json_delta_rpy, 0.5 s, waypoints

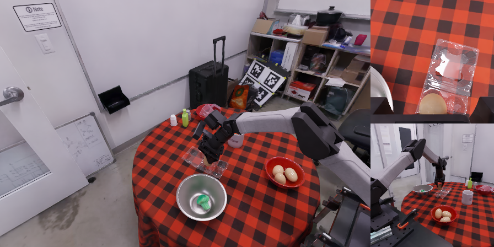R 567 50 100, 44 23 -87, 45 -89 -1, 39. Camera 227 494 761, 58 -51 -63, -69 -72 -5

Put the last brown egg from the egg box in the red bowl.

{"arm": {"position": {"x": -155.9, "y": -108.2, "z": 46.8}, "rotation": {"roll": -1.5, "pitch": 3.8, "yaw": -23.3}, "grip": 0.46}}
